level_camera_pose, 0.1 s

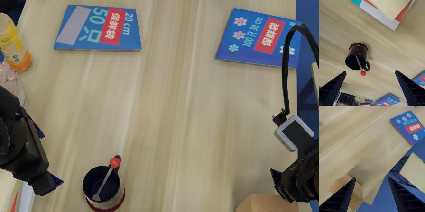R 237 668 220, -21 84 51, 76 -19 62, 71. L -212 698 229, 15 99 8, -45 0 89, 103. Camera 884, 0 90 44, 100 0 0
R559667305479584551576481562071 L447675307515599508455500589103

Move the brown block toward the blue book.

R559668302480588542565480573070
